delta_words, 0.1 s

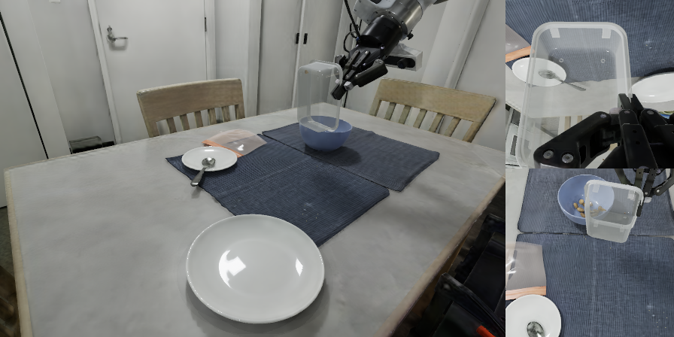R 189 123 595, -57 75 -33, 50 -1 -87, 5. Camera 323, 2 47 88, 100 -5 0

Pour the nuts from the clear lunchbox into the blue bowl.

R left 21 near 42 tipaway 9 ccw 3 tipright 13 close 5
